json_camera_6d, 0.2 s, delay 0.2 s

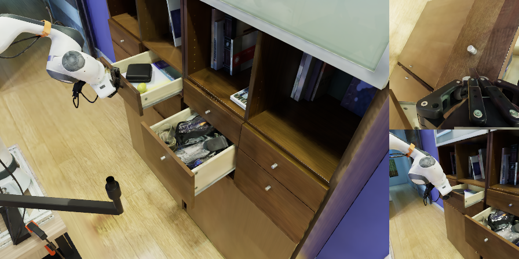R -317 -182 1267, 19 10 98, 26 -96 4, 0. Camera 1056, 0 -72 -69
{"arm": {"position": [-0.317, -0.182, 1.267], "rotation": [-0.946, -0.245, 0.212, 0.259, -0.965, 0.043], "gripper": 0.000}}

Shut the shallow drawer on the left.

{"arm": {"position": [-0.209, -0.228, 1.323], "rotation": [-0.943, -0.232, 0.237, 0.249, -0.967, 0.045], "gripper": 0.000}}
